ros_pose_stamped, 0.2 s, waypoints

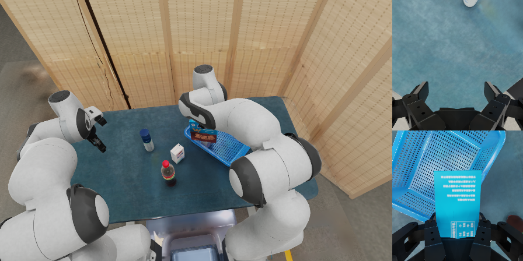R 538 -106 262, -2 -3 -100, -96 27 1, 45. L 437 391 277, 0 0 -100, -68 -73 0, 85. Camera -97 -27 1148, 55 -3 -83, -7 -100 -1
right_pose: {position: {x: 0.5384, y: -0.1057, z: 0.2621}, orientation: {x: 0.604, y: -0.797, z: 0.004, w: 0.017}}
right_gripper: {position: 0.0448}
left_pose: {position: {x: 0.4369, y: 0.3914, z: 0.2765}, orientation: {x: 0.930, y: -0.368, z: 0.001, w: 0.002}}
left_gripper: {position: 0.0846}

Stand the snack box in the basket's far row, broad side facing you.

right_pose: {position: {x: 0.5763, y: -0.1348, z: 0.2604}, orientation: {x: 0.536, y: -0.844, z: -0.003, w: 0.002}}
right_gripper: {position: 0.0042}
left_pose: {position: {x: 0.4372, y: 0.3916, z: 0.2767}, orientation: {x: 0.930, y: -0.368, z: -0.001, w: -0.002}}
left_gripper: {position: 0.0845}
